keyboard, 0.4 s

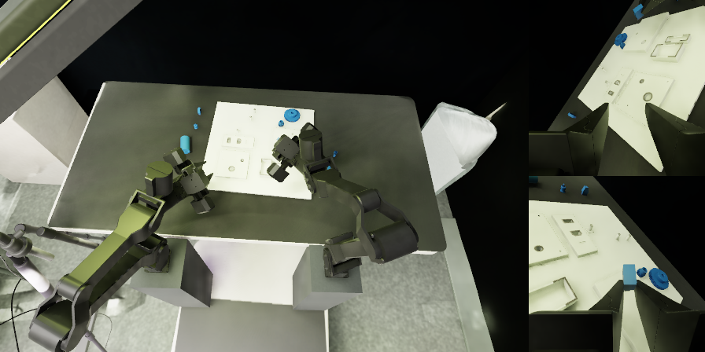R 66 782 532, -40 47 79, 64 -47 61, 8. L -157 761 428, 51 42 75, 46 61 -65, 34. Camera 887, 1 88 47, 100 -1 0

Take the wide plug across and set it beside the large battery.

R> a49 r26 s64 i16 q24 l11 x8 L> d59 r28 s16 i15 e24 j9
